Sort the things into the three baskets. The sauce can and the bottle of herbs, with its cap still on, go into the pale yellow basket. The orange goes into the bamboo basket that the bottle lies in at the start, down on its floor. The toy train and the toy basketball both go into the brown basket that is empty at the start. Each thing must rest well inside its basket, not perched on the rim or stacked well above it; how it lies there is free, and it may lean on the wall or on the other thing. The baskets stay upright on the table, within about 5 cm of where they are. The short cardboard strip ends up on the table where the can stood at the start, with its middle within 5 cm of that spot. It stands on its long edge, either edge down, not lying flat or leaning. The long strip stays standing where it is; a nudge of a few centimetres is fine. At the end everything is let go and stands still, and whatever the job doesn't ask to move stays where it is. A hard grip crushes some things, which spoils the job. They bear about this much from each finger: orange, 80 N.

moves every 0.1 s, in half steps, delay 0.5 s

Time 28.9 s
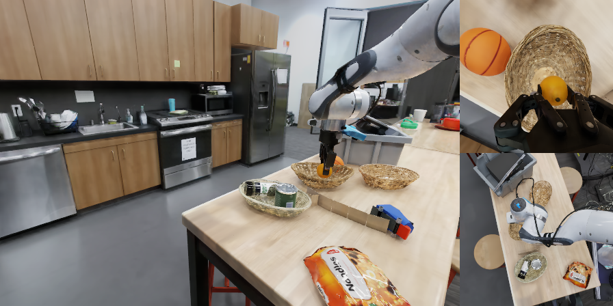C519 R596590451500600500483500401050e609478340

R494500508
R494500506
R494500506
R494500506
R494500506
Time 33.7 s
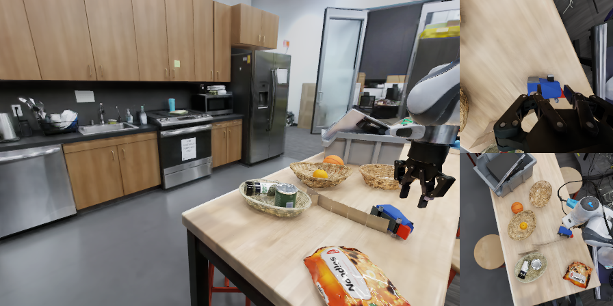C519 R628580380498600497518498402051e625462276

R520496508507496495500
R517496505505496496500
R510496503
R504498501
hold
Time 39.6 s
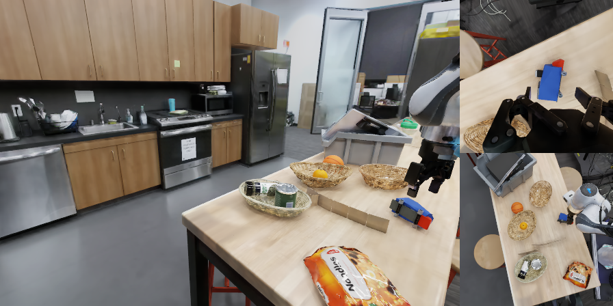C519 R644582392499600500405499470089e621460289

R504502501
hold
hold
hold
hold
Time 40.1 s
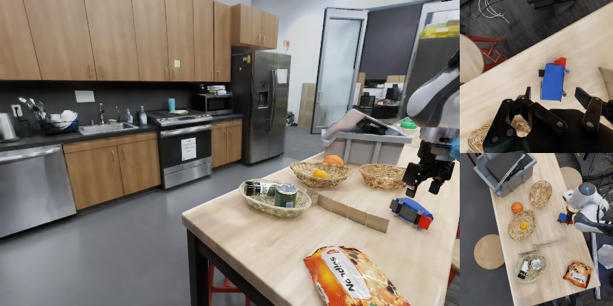C519 R644583393499600500403499474089e621460292

hold
hold
R500518500
R500536500
R500554500
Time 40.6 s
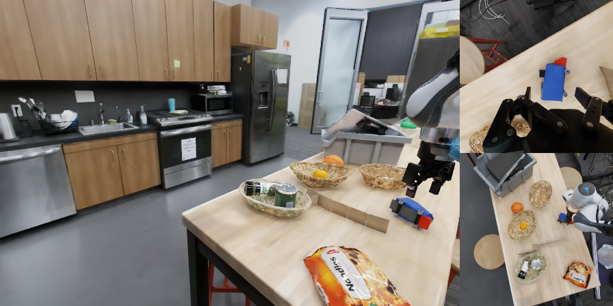C519 R645584393500600499403500476089e621460293

R499566496500498500500
R496564495
R496558495
R494542496
R492532494
R490518495501496502460
R489510493501496502460
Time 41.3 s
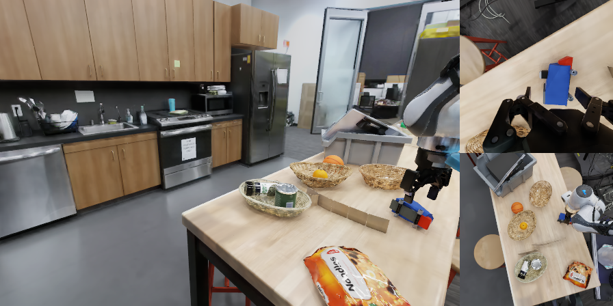C519 R645590394501600500403501476089e621461297

R489504493501496502460
R491502493501496502460
R491502493501496502460
R491502493501496502460
R491502493501496502460
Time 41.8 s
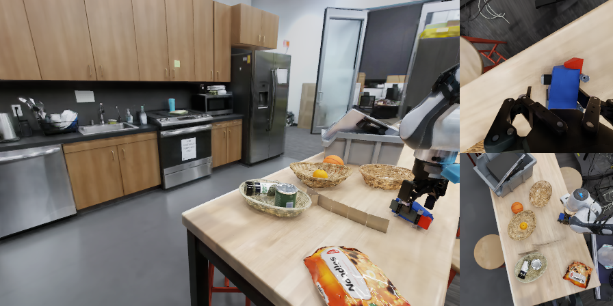C519 R646597395501600499403501476081e622461303

R493502492501498502460
R493502492
R495502491
R497502492
R497504492
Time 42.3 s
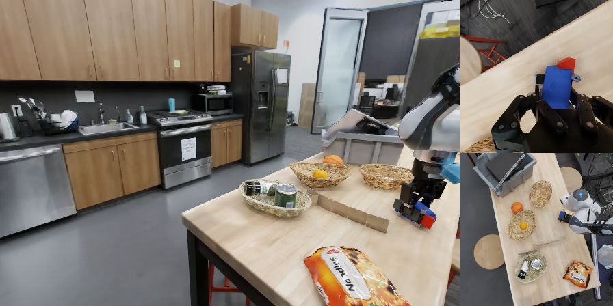C519 R646597395501600499403501475058e622461303

R500484494
R500466494
R502432499
R506396504
R517362532500508500490
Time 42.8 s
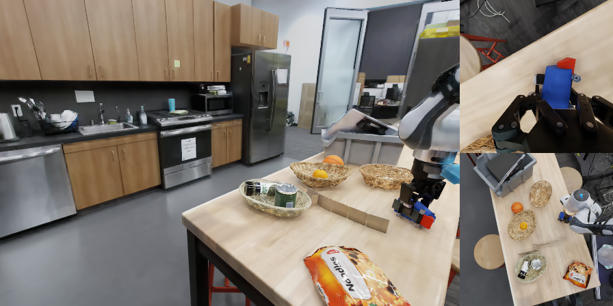C519 R645597395501600500403501474058e622461302

R530340557500514500490
R551368599499522498490
R567406631497526497490
R577450655495528498490
R584484674491530499490
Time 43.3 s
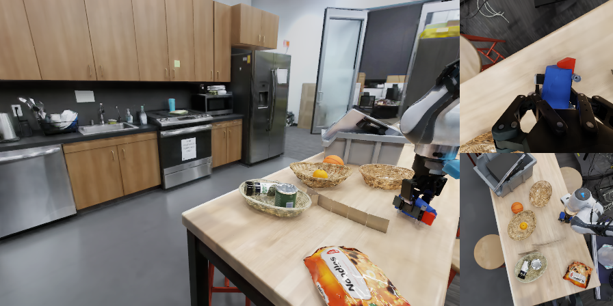C519 R644591394500600500403500474057e621461299

R587504684489530499490
R589508689489532499490
R588512686489530499490
R586514680491530499490
R572538653491524499490
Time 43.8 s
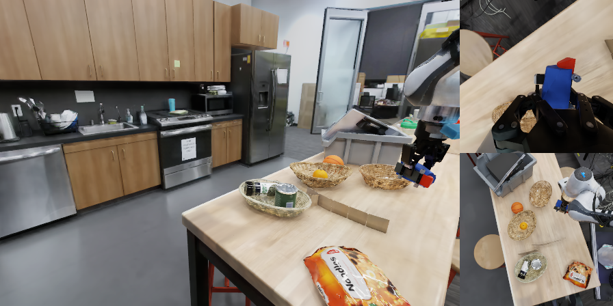C519 R651571411500600504401500484057e622462301

R561560627492520501490
R545580586492516501490
R531588553494512500490
R521578531494508500490
R517562524498506501490
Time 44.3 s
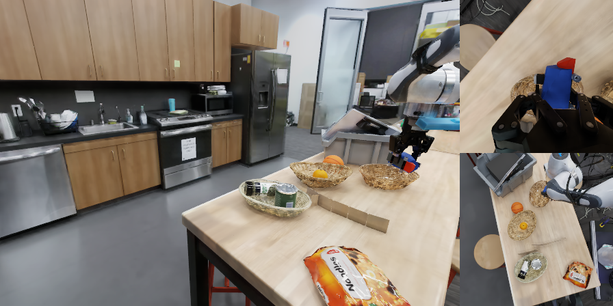C519 R664573441500600503400500500057e627471329

R515540520500506500490
R513526519
R512512517
R512504517
R512498515
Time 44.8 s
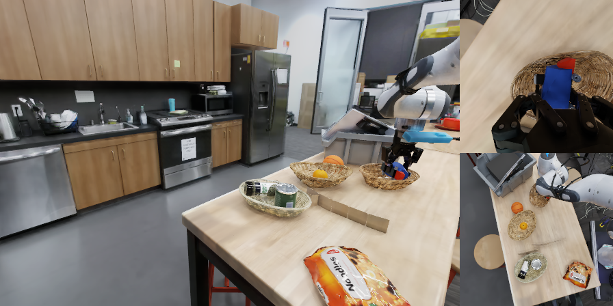C519 R668589452500600499400500505057e630482345

R512498515
R512498515
R512498515
R509498514
R508500510
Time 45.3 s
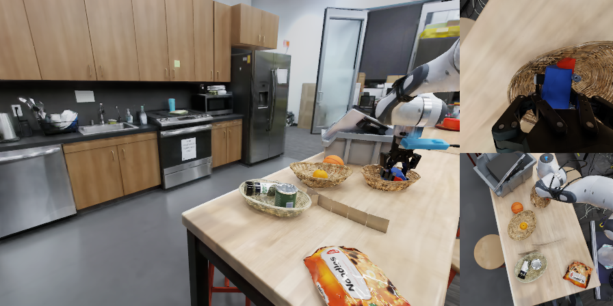C519 R669594452500600499400500506057e630485347

R504500505
hold
R499500496
R498498494
R499498492
R500498494
R500498494
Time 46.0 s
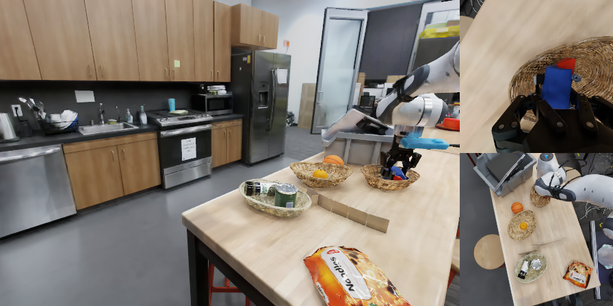C519 R670594455500600501400500508057e632486348

R501498496
R501498496
R501498497
R501498497
hold
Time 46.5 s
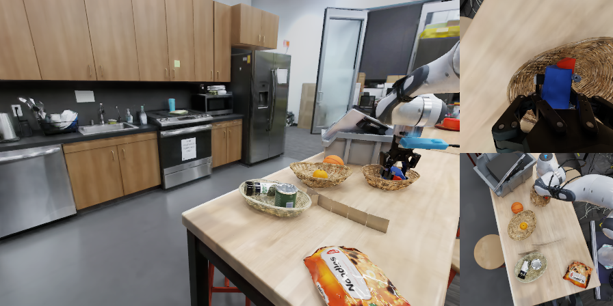C519 R670594455500600500400500508057e632486349

hold
hold
hold
hold
hold
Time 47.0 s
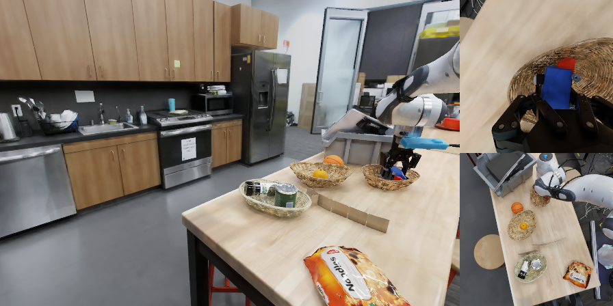C519 R670594454500600500400500508057e632486349

R499498498500500500523
R499498498500500500523
R499498498500500500523
R499498498500500500515
R499500496500500500506
R499502496
R499504496
R499504496
R499504496
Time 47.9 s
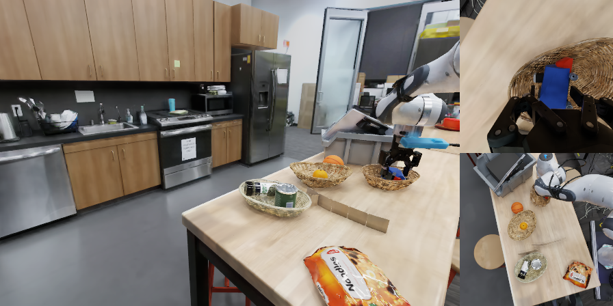C519 R670593454500600500400500508077e632486348

hold
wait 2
R499478503
R499458503
R488436508500486500500
R477422514500472500500
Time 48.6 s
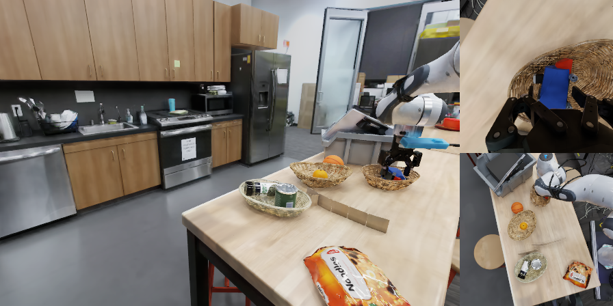C519 R670594454500600499400500508079e632486348

R465428527500446500500
R455440535500428500500
R449458541498416501510
R446472546498410501510
R447484550498408501507
R449490556499408503500
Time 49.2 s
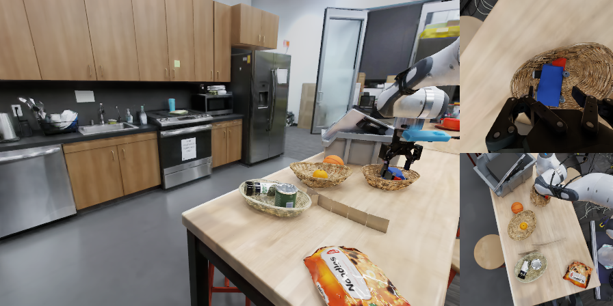C519 R669586454501600500400501501079e631484346

R451500559499408503500
R451506561499408503500
R452510563499408503500
R452510563499408503500
R450510564501408504500
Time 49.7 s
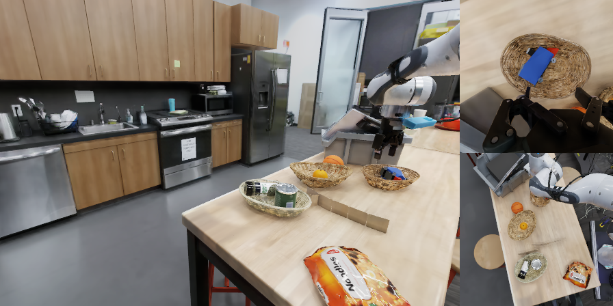C519 R657577459501600500413501452089e629483346

R450510564501408504500
R450508564499408504500
R450508564499408504500
R450510564499408504500
R449510566499408504500
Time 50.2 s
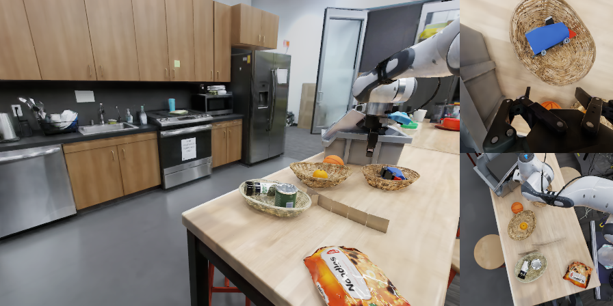C519 R646576466502600500453501412089e628487350

R450512564499410504500
R452512563499414504500
R500500500500500500500
R500500500500500500500
R501506497500506500500
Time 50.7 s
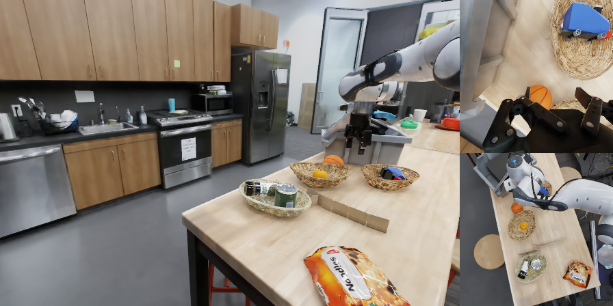C519 R635575474502600500508500400089e627493355

R501506497
R501504497
R502504499
hold
R495502491506520500500
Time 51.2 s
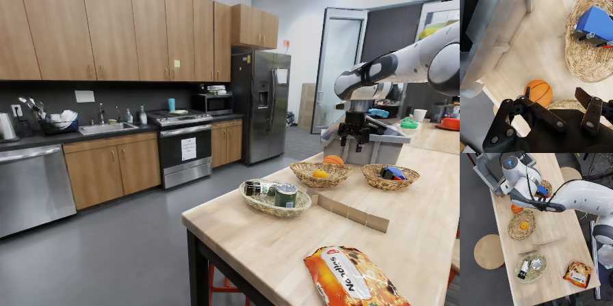C519 R632574476503600500522499402089e627495357

R488500485509540497500
R477500483516568497500
R467498484520586495500
R467500490523598498500
R471502495523604500500
R480504503527606503500
R484506510529606505500
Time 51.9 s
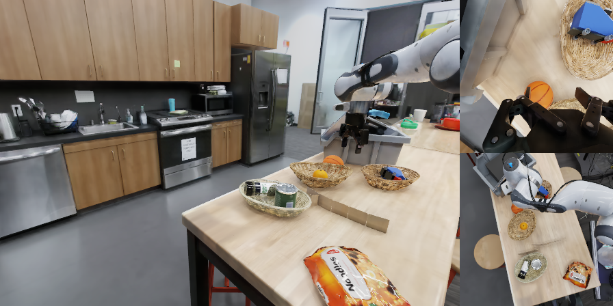C519 R632575475505600501509501400089e626493355

R486506513532606508500
R484506516533606510500
R483506519528606514500
R484504520525604517500
R483504525522604520500
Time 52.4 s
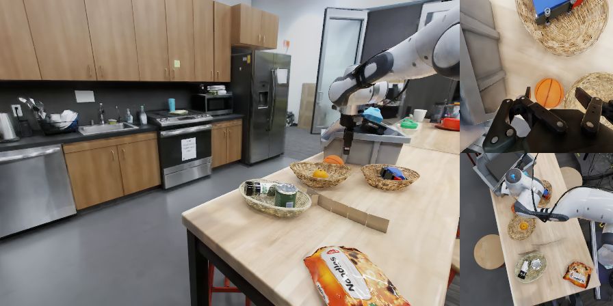C519 R628575474511599510449514415089e620487350

R483506529521604523500
R481508532521604523500
R480512539521604523500
R478514546518598521500
R477516550517590519500
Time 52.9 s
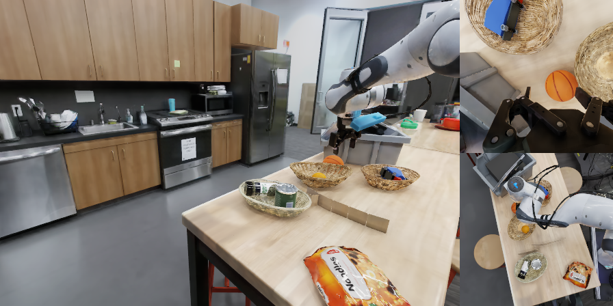C519 R626576476516597517407521470089e616485348

R479516550514572516500
R482516545511556513500
R483514538507534508500
R484510533504516505500
R485508529501506504500
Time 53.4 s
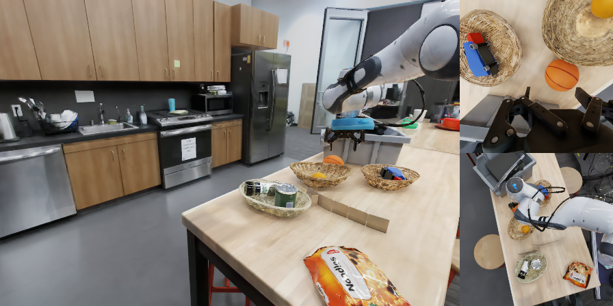C519 R625576477516597517407509536089e613485349

R486508526
R487508524
R486508522
R488508519
R491502516
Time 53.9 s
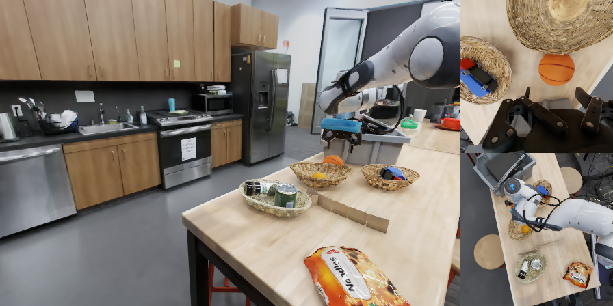C519 R624577480516597518422501562089e611488351

R495496510
R498492505
R500492500
R501496497
R502498495
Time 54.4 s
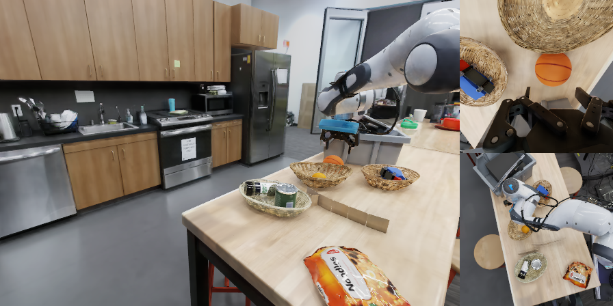C519 R623578483515597518422500563089e610490353

R502500495
R501502496
R500502494
R500502494
R500502494
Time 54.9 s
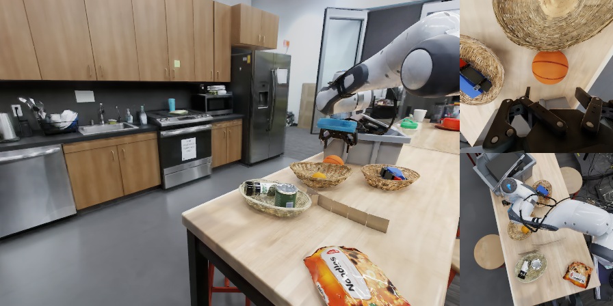C519 R622578484515597518422500563089e610492354

R500502494
R501500496
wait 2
R499496498
R499496498
hold
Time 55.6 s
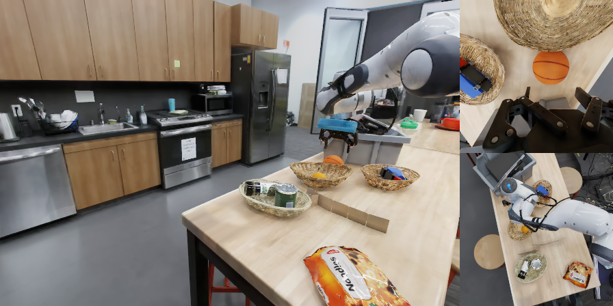C519 R622578484515597518422500562089e610492354

hold
hold
hold
hold
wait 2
R500516506
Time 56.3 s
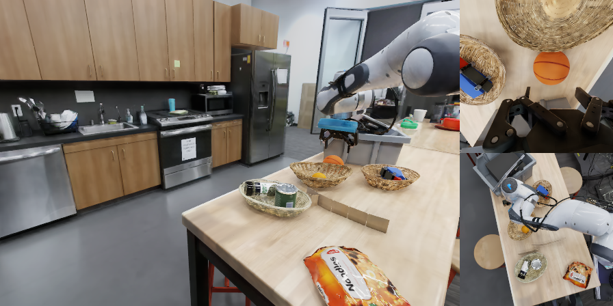C519 R622578483515597518422500562089e610491354

R501532508
R505552513
R509566520
R511576526
R512580530
R509578525
R503572520
R492552507
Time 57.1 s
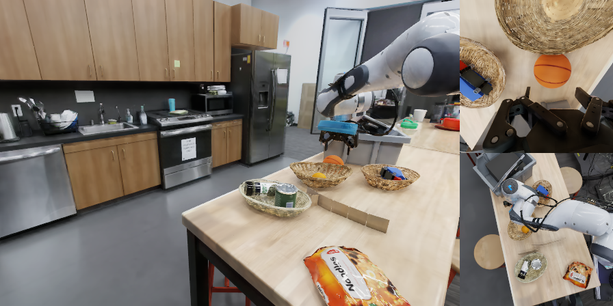C519 R622581483514597517422500562089e610492354

R482534491
R478516484
R476506481
R480498479
R485494480
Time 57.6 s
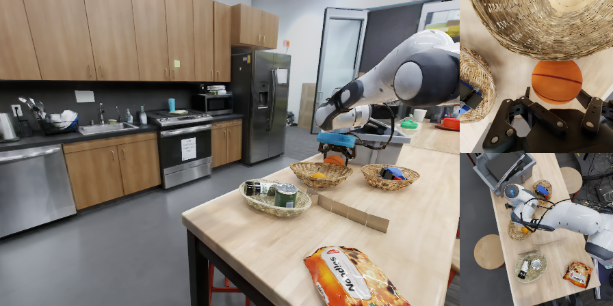C519 R623594484514597517422501562089e610496357

R493494486
R499496492
R503498497503504497500
R504500501503504497500
R504500501503504497500
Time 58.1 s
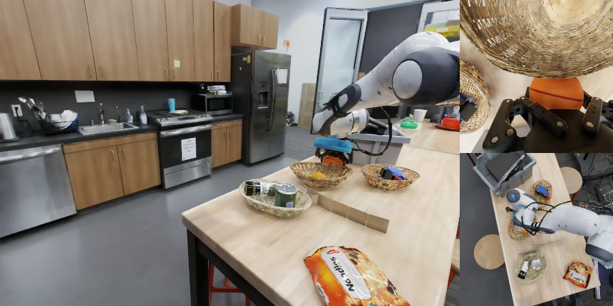C519 R619597481514598517421500561089e609496357

R503498503503504497500
R503498503
R504496501
R504498501
R504498501
